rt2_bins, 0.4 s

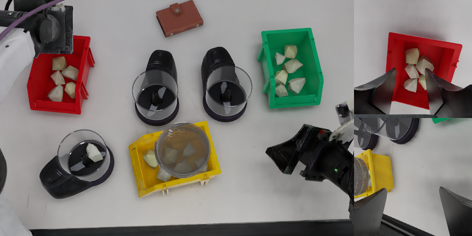R 218 -212 105, 70 44 -56, 6 -82 -56, 85. L 469 290 113, 56 16 -81, 4 -99 -16, 47. Camera -1 13 868, 36 0 -93, -1 -100 0

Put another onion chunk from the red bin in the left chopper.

0 128 128 128 128 128 128 0 130 132 99 130 143 131 142
